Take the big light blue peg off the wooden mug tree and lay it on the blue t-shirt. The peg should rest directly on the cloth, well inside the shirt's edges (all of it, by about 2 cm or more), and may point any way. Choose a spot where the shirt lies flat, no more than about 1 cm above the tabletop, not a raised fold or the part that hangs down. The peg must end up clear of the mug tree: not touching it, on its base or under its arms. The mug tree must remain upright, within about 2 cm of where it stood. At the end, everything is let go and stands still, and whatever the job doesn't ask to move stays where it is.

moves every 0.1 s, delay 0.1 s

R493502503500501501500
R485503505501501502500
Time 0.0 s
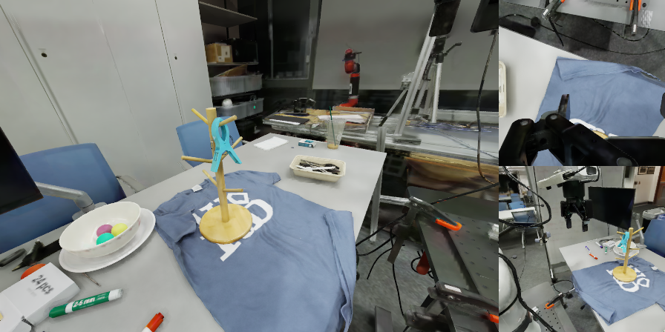C527 R564491313512599506468510406089e668419267

R466506512502504505500
R451509517503507507500
R433511523505511511500
R421512528507514514500
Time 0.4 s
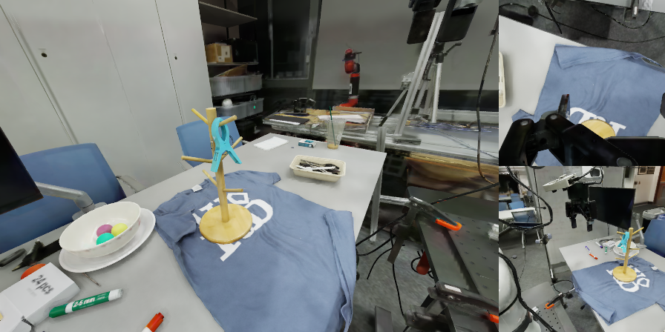C527 R555494316506599508464510407089e663417269

R413511531508517517500
R411511532509518518500
R410510533510519519500
R410510533510520520500
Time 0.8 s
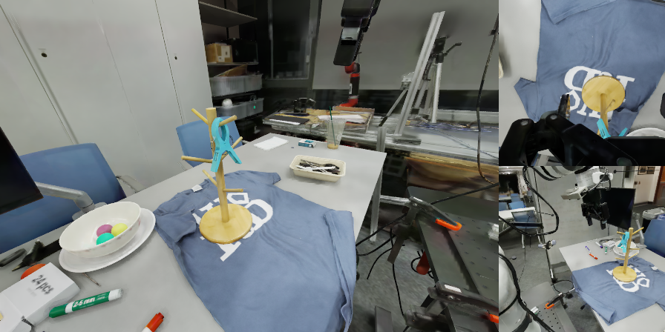C527 R531498324489598516449509414089e650413273

R410510533510519520500
R409511533509518519500
R416513532507515516500
R421515530505513514500
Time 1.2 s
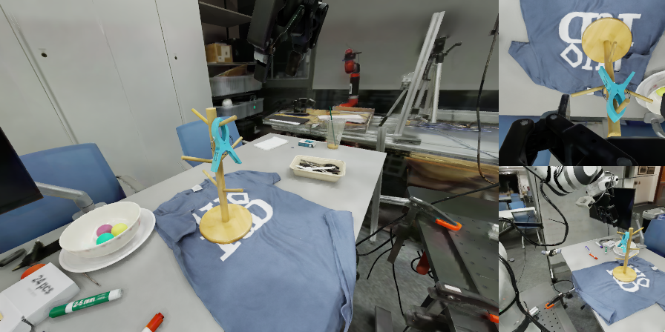C527 R507501333474591531433506426089e634410279

R438515525502509510500
R452515520501507507500
R469508514500504505500
R481501509501503503500
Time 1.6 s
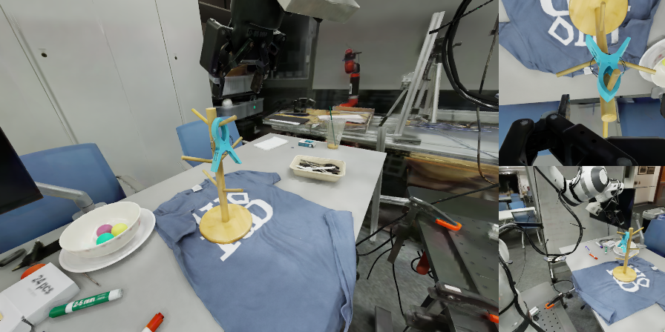C527 R491507339468588536426501432089e620411289

R489496505
R493494503
R495494503
R496495504
